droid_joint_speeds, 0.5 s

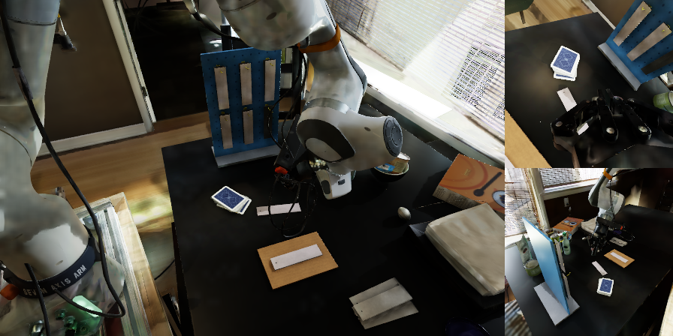R joints -12 31 2 -118 48 118 2, 509 57 120, -14 71 -69, 76 53 38, 11. Camera 160 -400 626, 37 66 -65, 86 -51 -2

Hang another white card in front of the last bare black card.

[0.30, -0.18, -0.04, -0.32, -0.37, 0.66, 0.10, 0.29]
